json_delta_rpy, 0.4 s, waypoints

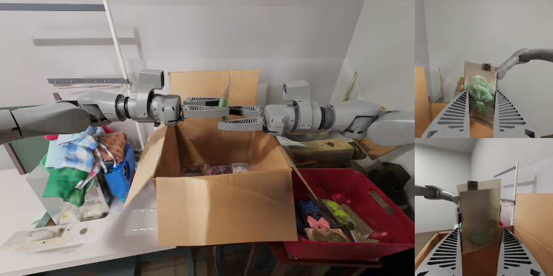R 482 -20 443, 15 99 -6, 99 -15 1, 87. L 472 -12 479, 1 -100 -1, -100 -1 0, 54. Base. Camera 49 27 653, 84 0 -54, 0 -100 -1

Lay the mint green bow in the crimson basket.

{"right": {"position": {"x": -1.2, "y": 0.8, "z": 1.2}, "rotation": {"roll": 0.1, "pitch": -0.1, "yaw": 0.3}, "grip": 0.61}, "left": {"position": {"x": 0.4, "y": 0.0, "z": 0.4}, "rotation": {"roll": 0.0, "pitch": 0.0, "yaw": 0.1}, "grip": 0.41}, "base": {"forward": -0.3, "left": 0.2, "turn_left": 0.0}}
